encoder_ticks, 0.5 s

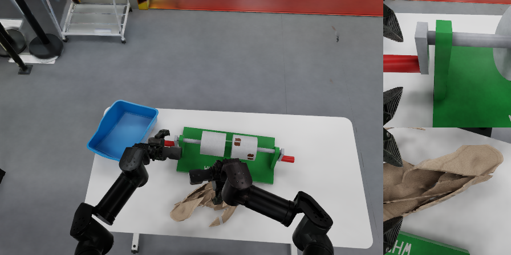R joints -56 -29 72 -101 17 55 80, 429 -54 66, -7 20 -98, 99 16 -4, 78. L joints -51 25 -56 -66 -29 15 -47, 658 132 44, 50 -27 -82, -83 11 -54, 72. Camera 79 2 1354, 45 2 -89, -1 -100 -2
1414,1716,2868,903,2242,2677,2953,78,1469,2333,1411,1301,1722,2217,1516,72

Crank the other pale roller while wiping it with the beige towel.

1332,1657,2844,794,2235,2736,3059,78,1508,2441,1445,1068,1724,2317,1431,72
